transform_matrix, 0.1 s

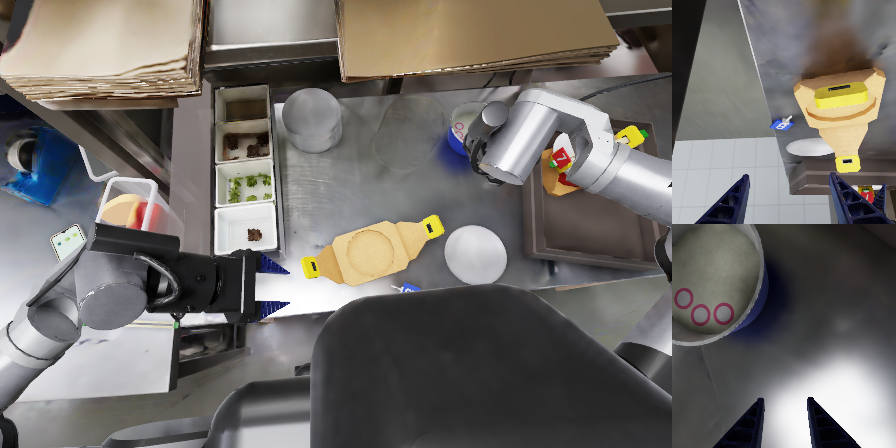R 452 -324 155, 35 -28 -90, -87 -45 -20, 29. L 216 121 205, -3 -64 -77, 100 -5 0, 53. Camera 136 33 819, 30 -3 -95, -11 -99 0
right matrix: 0.350 -0.870 0.347 0.452 -0.847 -0.452 -0.279 -0.324 0.400 -0.196 -0.895 0.155; gripper: 0.029
left matrix: 0.032 0.999 -0.032 0.216 0.768 -0.045 -0.639 0.121 -0.640 -0.004 -0.769 0.205; gripper: 0.053

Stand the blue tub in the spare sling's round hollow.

right matrix: 0.338 -0.857 0.389 0.485 -0.826 -0.468 -0.314 -0.362 0.451 -0.215 -0.866 0.143; gripper: 0.030
left matrix: 0.032 0.999 -0.032 0.216 0.768 -0.045 -0.638 0.122 -0.639 -0.005 -0.769 0.204; gripper: 0.054
